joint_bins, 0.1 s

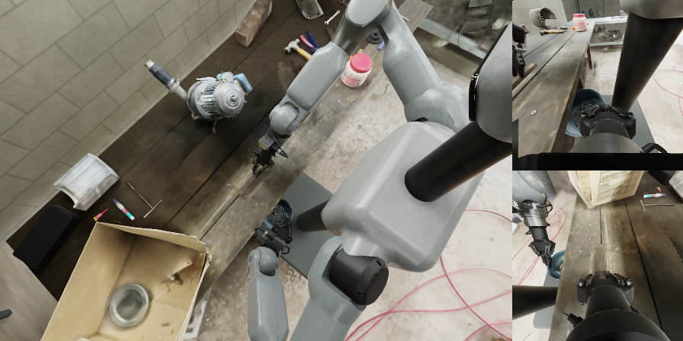R joints 42 67 -103 109 85 -22 -7, 357 92 38, -1 50 -87, 100 0 -1, 18. L joints 103 -17 -12 -121 -5 -2 31, 120 140 -55, 0 -72 -70, -100 1 -1, 5. Camera 191 289 956, 18 -22 -96, -78 -63 0

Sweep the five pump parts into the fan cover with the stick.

128 130 129 124 128 128 126 0 131 131 126 130 127 126 127 0
